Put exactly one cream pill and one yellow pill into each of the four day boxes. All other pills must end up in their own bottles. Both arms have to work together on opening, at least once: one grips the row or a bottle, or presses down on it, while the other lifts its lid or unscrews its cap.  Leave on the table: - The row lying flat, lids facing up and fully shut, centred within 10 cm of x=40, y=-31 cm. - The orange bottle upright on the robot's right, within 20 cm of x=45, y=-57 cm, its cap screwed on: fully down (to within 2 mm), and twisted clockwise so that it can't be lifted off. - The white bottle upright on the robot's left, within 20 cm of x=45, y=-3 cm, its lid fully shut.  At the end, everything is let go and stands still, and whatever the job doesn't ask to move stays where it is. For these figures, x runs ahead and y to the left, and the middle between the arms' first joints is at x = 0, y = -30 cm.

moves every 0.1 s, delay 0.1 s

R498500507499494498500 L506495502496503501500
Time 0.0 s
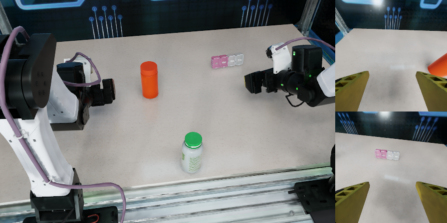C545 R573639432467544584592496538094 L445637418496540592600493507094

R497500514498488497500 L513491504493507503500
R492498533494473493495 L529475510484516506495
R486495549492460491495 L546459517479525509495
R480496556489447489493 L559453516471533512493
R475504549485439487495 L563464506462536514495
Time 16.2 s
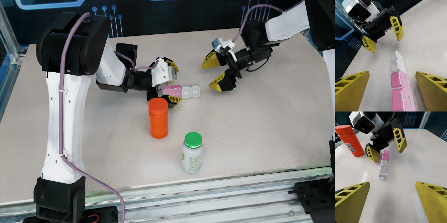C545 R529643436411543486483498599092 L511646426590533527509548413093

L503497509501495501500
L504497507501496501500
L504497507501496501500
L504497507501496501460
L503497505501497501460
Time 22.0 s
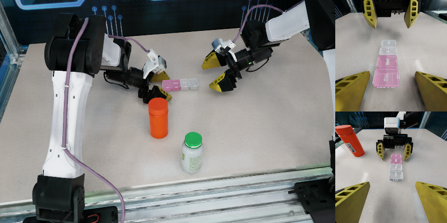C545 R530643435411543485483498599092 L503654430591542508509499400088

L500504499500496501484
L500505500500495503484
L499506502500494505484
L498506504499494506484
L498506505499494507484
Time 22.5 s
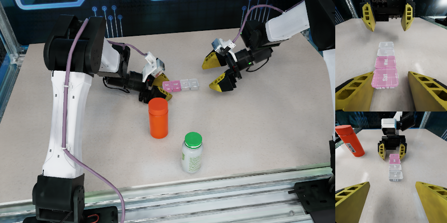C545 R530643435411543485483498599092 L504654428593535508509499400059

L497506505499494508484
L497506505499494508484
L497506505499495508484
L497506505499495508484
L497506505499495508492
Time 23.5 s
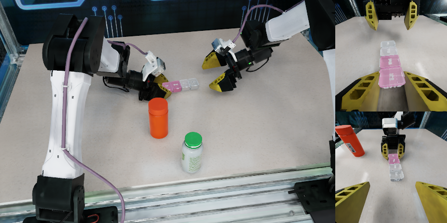C545 R530643435411543485483498599092 L504654430592538512512500401042

L499505500499499503490
L499505500
L499505500
L499505500
L499505500
R495500501 L499505500
R489501502499500501500 L499505500
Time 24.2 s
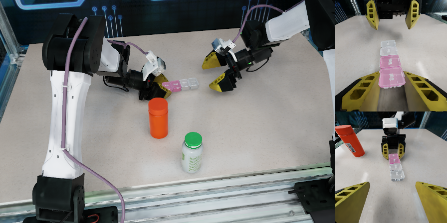C545 R530643435411543485483498599092 L504654430591539512513501401042

R476502505 L499505500
R462503506498499502500 L499505500
R453505508498498502500 L499505500
R452510512498499502500 L499505500
R465523512497500501500 L499505500
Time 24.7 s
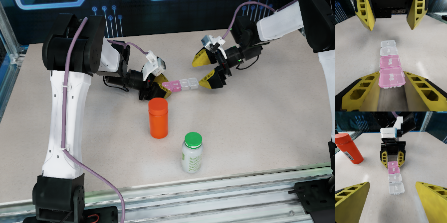C545 R519640436410541484482499598092 L504654430591539512513500401042

R478534510495501500500 L499505500
R488537509496502499500 L499505500
R492536510 L499505500
R493530508 L499505500
R494527507 L499505500
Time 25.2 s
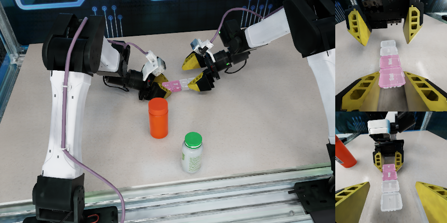C545 R513646438410540483482502598092 L504654430591540512513501401042

R494523506 L499505500
R494521505 L499505500
R495519505 L499505500
R495519504 L499505500
R495519504 L499505500
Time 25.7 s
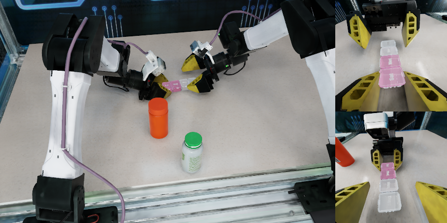C545 R513647438410540483483502598092 L504654430591540512513501401042

R495520504 L499505500
R496518502 L499505500
R497512500 L499505500
R498504500 L499505499
R498499501 L499505500
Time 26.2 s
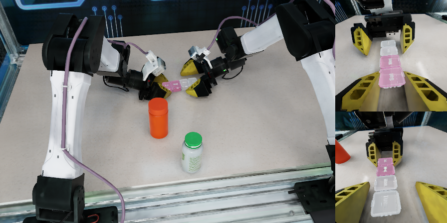C545 R512653439410541483483503598092 L504654430591540512513501401042

L499505500
L499505500
L499505499
L499505500
R500500499500500500460 L499505499
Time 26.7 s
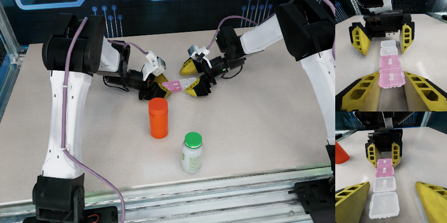C545 R512652439410540483483502598092 L504654430591540512513501401041

R500500499500500500460 L499505499
R501500499500500500473 L499505499
R502500503501501500493 L502506495
R502501504 L502505494
R502500504 L503505494498502499490
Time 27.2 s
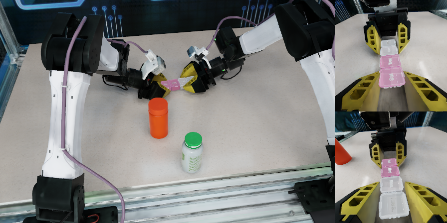C545 R511652438410540482481504598049 L503654431590542515516502401041

R503500504 L503505494498502499490
R502500504 L503505494498502499490
R501500503 L503505494498502499490
R501500502 L503505494498502499490
R500498503 L503505494498502499490
R499495504 L503505494498502499490
R498490505 L503505494499502499490
R497485507501499500500 L503505494499503499490
R496483507 L503505494499503499490
R496483508 L503505494499503499490
R497486507503499501500 L504505492498503498490
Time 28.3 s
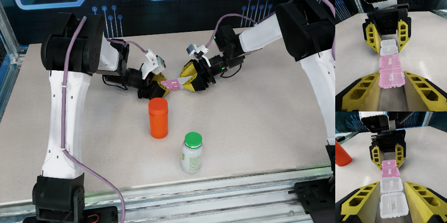C545 R511650439410540481482505598048 L502654432589542516517502401041

R497488506503499501500 L504505492498503498490
R497486507503499501500 L504505492498503498490
R497483508503499501500 L504505492499504498490
R497483509503499501500 L504505491499504498490
R497484510 L505505491498504498490
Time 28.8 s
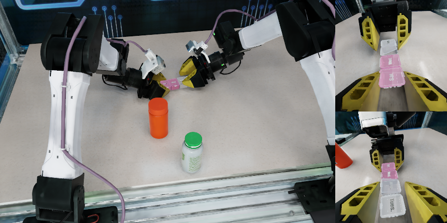C545 R510648440410540481481505598048 L502654432589542517518502402041

R497484513503499501500 L505505491498504498490
R496485516504499501500 L505505490498504498490
R496487519504499501500 L505506490498505498490
R497490521504500500500 L506506488498505498490
R499496519504500499500 L507506488499506497490
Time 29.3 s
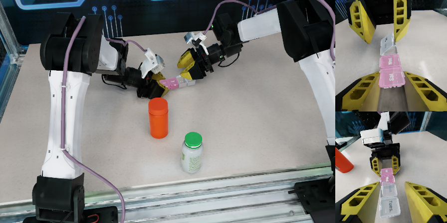C545 R508642444410538480481505598048 L501654433588543518519502402041

R502506513 L507506487499506497490
R509513501497500497500 L507506487499506497490
R514515495495500496500 L507506487499506497490
R525516487495499495518 L507506488498506497490
R536517481496498495518 L507506487498506497490
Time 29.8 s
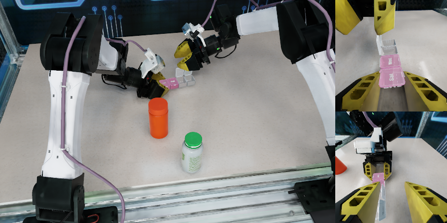C545 R506638449409538483480496598052 L501654433588543518519502402041

R541517477497496493538 L507506488498506497490
R542511480500496492528 L507506488498506497490
R532497487501496495515 L507506488497505497490
R517490484499495498500 L507506488497505497490
R507486482497496500500 L507506488496504497490
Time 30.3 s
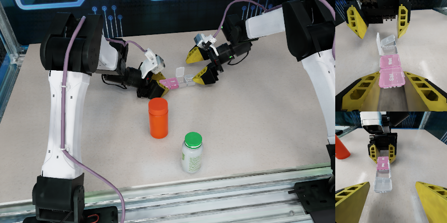C545 R518646447412544483479496598092 L501654433588543518518504402041

R503484483497496501500 L507506488496504497490
R502483485496497501500 L507506488496505497490
R502483485496497501500 L507506488496504497490
R502483486496498501500 L507506488496504497490
R501485488496498501500 L507506488496504497490
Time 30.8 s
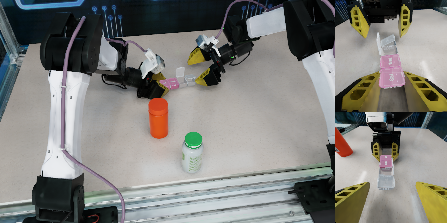C545 R519646445413545481477495597093 L501654433588543518518504402041

R500490491496499501500 L507506488496504497490
R499497493496499501500 L507506488496504497490
R499501496497499501500 L507506488496504497490
R499501497 L507506488496504497490
R499502499 L506506488496504497490
